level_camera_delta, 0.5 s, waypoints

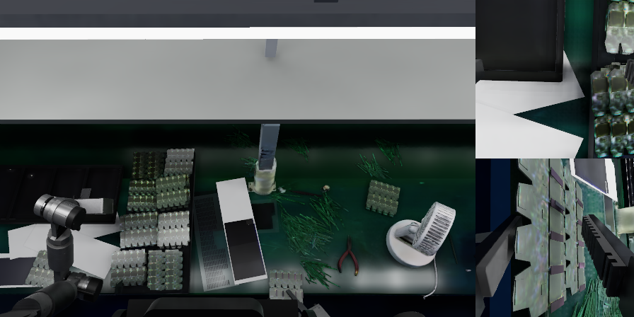R 157 1154 107, -50 42 76, 3 -86 51, 38. L -444 1045 365, 1 95 31, 100 -2 3, 92. Camera 1169, 0 89 46, 100 0 0

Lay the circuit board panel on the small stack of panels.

R500475502501500500485 L501502499500500500500
